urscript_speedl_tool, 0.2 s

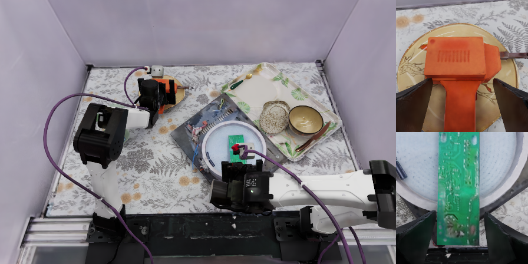R 121 739 275, 6 63 77, 100 -9 0, 66. L -172 776 665, 6 35 93, 100 0 -6, 84. Camera 847, -2 86 51, 100 2 0

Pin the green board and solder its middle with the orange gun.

speedl(in_tool([-0.001, 0.001, -0.002, 0.01, 0.00, 0.01]), a=5) # right
rq_move(56) # right
speedl(in_tool([0.001, 0.002, 0.000, 0.00, 0.00, 0.00]), a=5) # left
rq_move(1) # left
